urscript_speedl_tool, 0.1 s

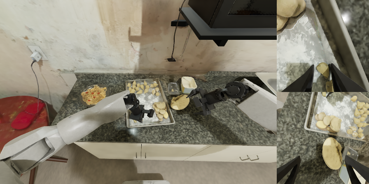R 288 518 333, -49 85 20, -27 -36 89, 89. L 14 671 323, 33 94 -11, -33 1 -94, 33. Base. Head 0 50. Camera 691, -1 77 64, 100 1 0

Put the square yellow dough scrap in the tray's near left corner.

speedl(in_tool([0.000, 0.000, 0.000, 0.00, 0.00, 0.00]), a=5) # right
rq_move(3) # right
speedl(in_tool([0.058, 0.023, -0.061, -0.07, -0.01, 0.04]), a=5) # left
rq_move(157) # left
set_base([0.000, 0.000, 0.00])
set_head([0.00, 0.00])
